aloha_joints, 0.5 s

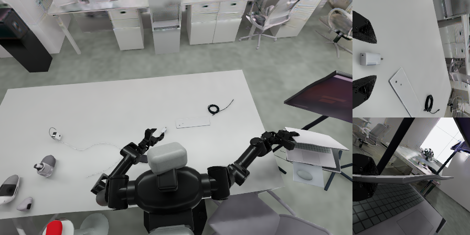R joints -18 -25 -48 -68 -58 -15 -38, 295 -907 247, 7 -96 -28, -62 18 -77, 4. L joints -8 36 -33 -114 36 35 7, 493 61 108, 71 -49 -50, -57 -82 0, 61. Camera -107 -37 1415, 48 -3 -88, -9 -100 -2
[-0.135, 0.627, -0.568, -1.987, 0.622, 0.608, 0.124, 0.67, -0.311, -0.438, -0.832, -1.195, -1.006, -0.264, -0.656, 0.04]

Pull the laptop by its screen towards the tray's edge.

[-0.135, 0.627, -0.568, -1.987, 0.622, 0.608, 0.124, 0.67, -0.350, -0.510, -0.764, -1.159, -0.931, -0.184, -0.796, 0.00]
